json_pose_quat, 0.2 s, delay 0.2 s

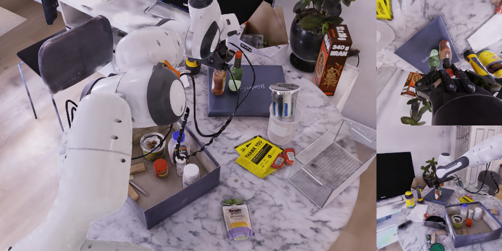R 877 36 186, 41 -9 -91, 23 97 1, 26. Camera -121 -228 1039, 60 23 -76, 36 -93 0
{"arm": {"position": [0.877, 0.036, 0.186], "rotation": [0.211, 0.115, 0.970, -0.022], "gripper": 0.026}}

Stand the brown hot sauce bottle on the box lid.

{"arm": {"position": [0.875, 0.037, 0.184], "rotation": [0.206, 0.119, 0.971, -0.024], "gripper": 0.050}}
